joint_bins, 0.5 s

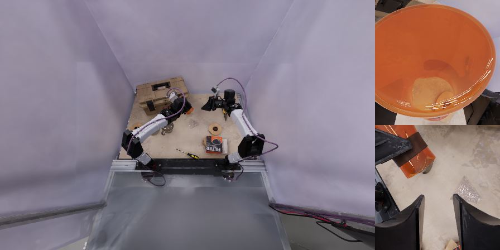R joints 9 88 78 -23 -48 8, 371 -114 268, 43 82 -37, 63 -57 -53, 37. L joints -42 91 81 -21 -26 -59, 383 23 257, 86 -18 -47, 17 -77 61, 72. Camera -162 16 961, 48 -1 -88, 0 -100 1

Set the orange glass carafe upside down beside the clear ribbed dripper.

122 160 141 92 104 21 111 112 123 85 182 95 176 93
